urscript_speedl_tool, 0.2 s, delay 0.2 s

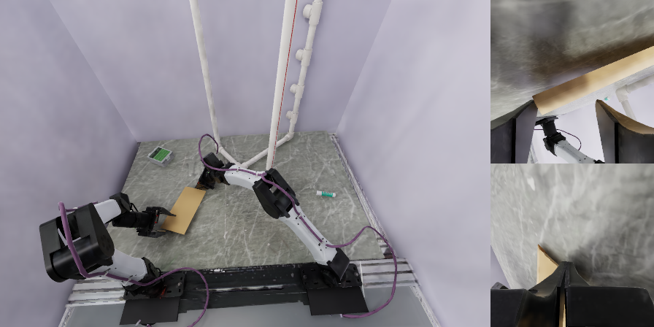R -251 796 513, -65 69 32, 71 70 -10, 0. L -331 772 316, 50 84 24, 11 -33 94, 60. Camera 809, -2 78 63, 100 3 0

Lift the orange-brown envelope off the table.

speedl(in_tool([-0.001, -0.001, 0.001, 0.00, 0.00, 0.00]), a=5) # right
rq_move(255) # right
speedl(in_tool([-0.026, 0.027, -0.026, -0.23, -0.21, 0.40]), a=5) # left
rq_move(77) # left
